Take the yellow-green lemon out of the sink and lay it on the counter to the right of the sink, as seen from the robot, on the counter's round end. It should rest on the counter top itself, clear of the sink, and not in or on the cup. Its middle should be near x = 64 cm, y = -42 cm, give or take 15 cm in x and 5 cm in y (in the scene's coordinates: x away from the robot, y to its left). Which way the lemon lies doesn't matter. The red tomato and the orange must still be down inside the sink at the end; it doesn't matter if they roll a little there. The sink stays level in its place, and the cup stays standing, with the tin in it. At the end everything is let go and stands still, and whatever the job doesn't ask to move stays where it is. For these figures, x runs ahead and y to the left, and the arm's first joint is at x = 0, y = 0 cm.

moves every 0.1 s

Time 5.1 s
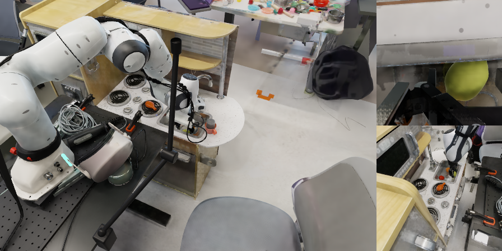C547 R498763480492599489411498546070e448608438

R503501498499498498460
R502501498499499499460
R501501498499499499460
R501501499499500499460
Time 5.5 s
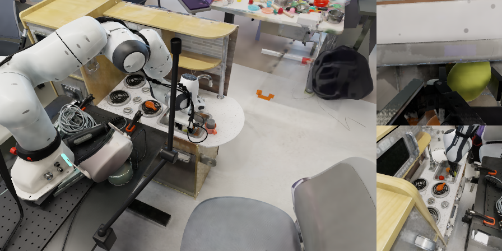C547 R498764480493599488410499544045e448609438

R501500500499500499460
R500500500499501500460
R500501500500501500460
R499501500500501500460
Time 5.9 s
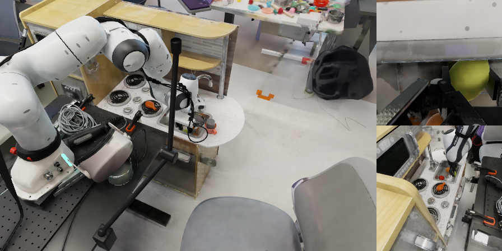C547 R499764480494599487410500544042e448609439

hold
hold
hold
hold
R499493499
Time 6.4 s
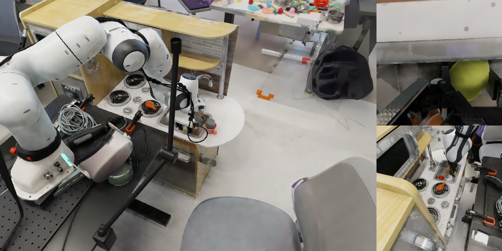C547 R499764480494599487410500544042e447608439

R498486499
R499468500
R499451500
R498435501
R495425499
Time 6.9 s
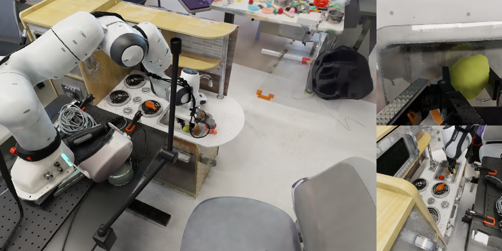C547 R502755482496599489410501544042e447602438

R490433496498500503490
R486444494498500504490
R483462492498500504490
R482476491498500504490
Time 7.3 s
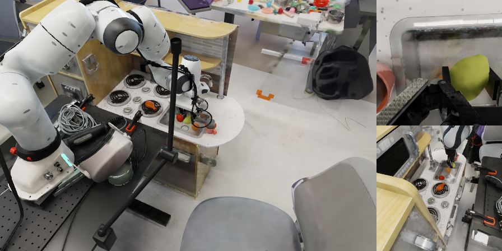C547 R503742483497599489410502544042e445592437

R483485491498500504490
R485489492499500504490
R487489493499500504490
R488488495499500503490
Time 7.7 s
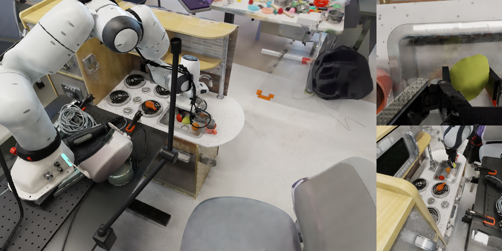C547 R501741482496599488410501544042e445590437

R490488495499500503490
R493489497
R496493497
R499498498
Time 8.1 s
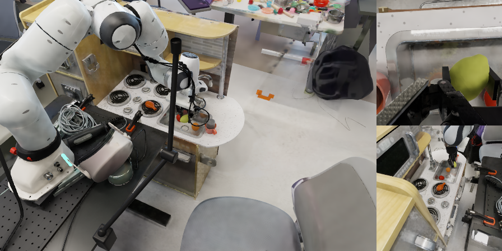C547 R499738481493599487410500544042e444587435

hold
R501503500
R501503502
R502503502
R502503502
R502503502
R502503502
R502503502
R502503502
R511500509501500498490
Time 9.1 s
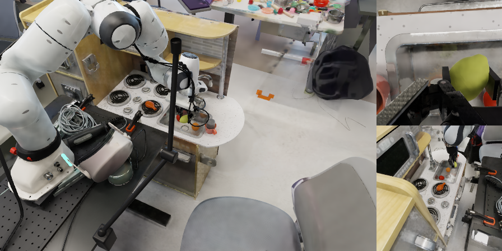C547 R498738481493599487410500544042e444587435

R520496516502500496490
R542490526505500492490
R559486534506500489490
R577487531507500486490
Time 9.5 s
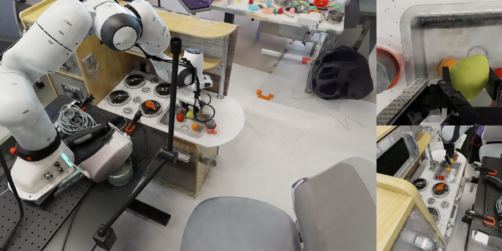C547 R509734488499600492411503545042e445589435

R588491525507500485490
R590502513507500485490
R589511505507499485490
R577523499507499487490
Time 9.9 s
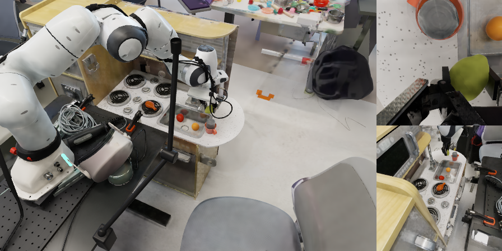C547 R532731491512599498412511546042e448598434

R567531498506499488490
R549536500504499491490
R536537503503499493490
R524531507502499495490
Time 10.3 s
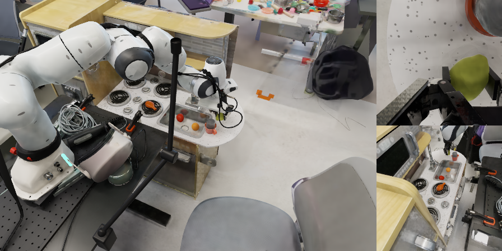C547 R544739488517599501413514547042e452611432

R518523509502499496490
R514513509501499496490
R512506508501499497490
R509501507501499497490
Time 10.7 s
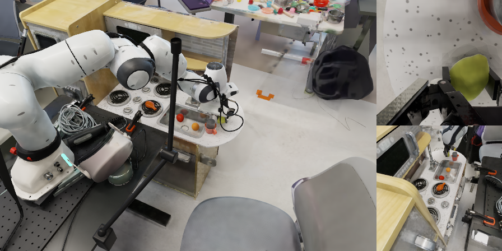C547 R547745489519598502413515547042e452619432

R507499506
R505499505
R504500505
R503501504
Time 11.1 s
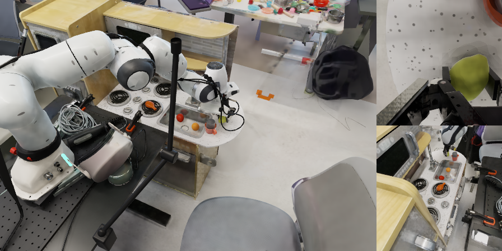C547 R548745489520598503413516546042e452620432

R502501503
R502501502
hold
hold
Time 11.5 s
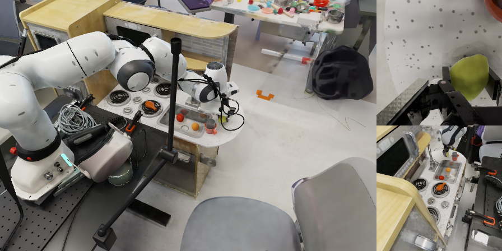C547 R548745491520598503413517546042e452621432

hold
hold
R500499499500500500522
R500499499500500500522
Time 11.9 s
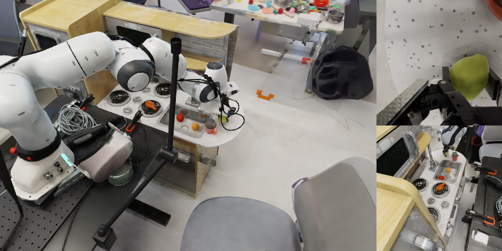C547 R548745491520598503413517546045e452621432

R500498499500500500522
R500498499500500500516
R498489499500500500508
R496480499
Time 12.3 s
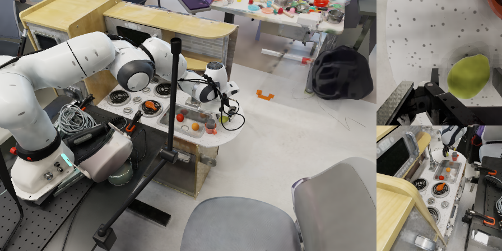C547 R549745491521598503413517546064e452621432

R494461498
R490445496
R487444495
R485449493498501503500
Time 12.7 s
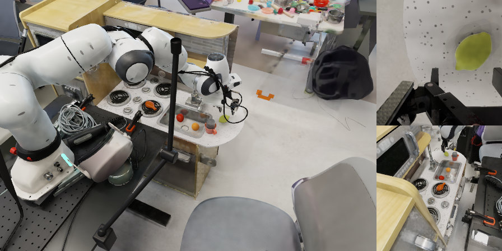C547 R552733493524597505413519546064e452612432

R482466491498501503500
R481482490498501504500
R481493489497501504500
R483497490498501504500
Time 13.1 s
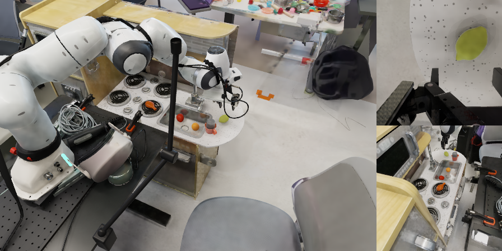C547 R551727492523597505413519545064e452605432

R485497491498501503500
R487495492498501503500
R488495493498501503500
R489498494499501503500
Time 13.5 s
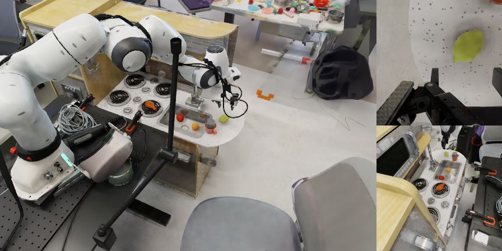C547 R549725491522597504413518545064e451603432

R491502494499501502500
R494504496
R497503498
R500502500
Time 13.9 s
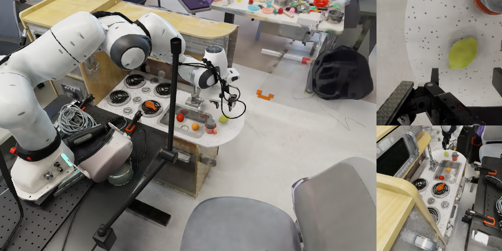C547 R546726490520598503413517545064e451601431

R502501501
R502500502
R502500502
R502500502
R502500502
R502500502
R502500502
R502500502
R502500502
R502500502
R502501502
R501501501
R501502501
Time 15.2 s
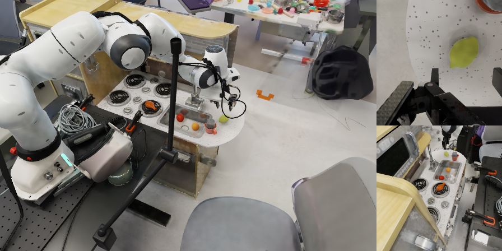C547 R547726490521598503413517546064e451601431

R500502501
R500502501
R500502501
R501502500
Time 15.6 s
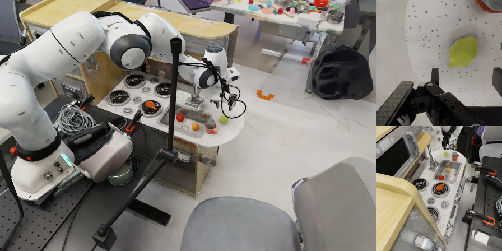C547 R547726490521598503413517546064e451601431

R501502500
R501502500
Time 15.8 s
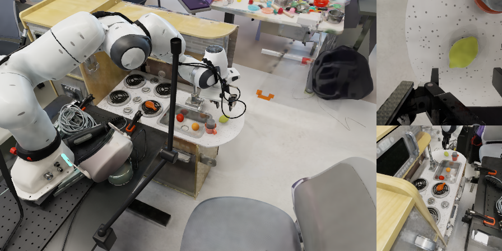C547 R547726490521598503413517546064e451601431

done
